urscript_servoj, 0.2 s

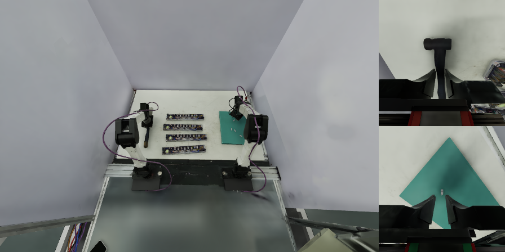R joints -4 114 82 -35 19 40, 435 -363 61, 36 -33 -87, -73 -68 -5, 26. L joints 3 108 66 -29 -7 6, 369 355 27, 33 15 -93, 1 -99 -15, 25. Camera -175 7 967, 50 1 -86, 0 -100 -1
servoj([-0.0682, 1.9862, 1.4250, -0.6083, 0.3254, 0.6898]) # right
rq_move(177) # right
servoj([0.0547, 1.8843, 1.1550, -0.5087, -0.1214, 0.1083]) # left
rq_move(181) # left

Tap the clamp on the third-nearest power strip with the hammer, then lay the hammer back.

rq_move(175) # right
servoj([0.0210, 1.7752, 1.3957, -0.8680, -0.0092, 0.0240]) # left
rq_move(255) # left
